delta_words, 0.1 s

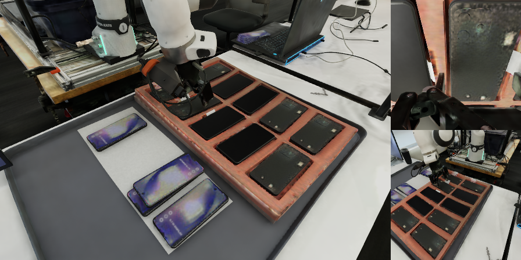R 11 405 562, 24 95 20, -65 0 76, 83. Camera 466, 1 69 72, 100 -2 0

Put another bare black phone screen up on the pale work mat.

R right 19 up 18 near 23 tipnear 4 tipleft 5 open 5
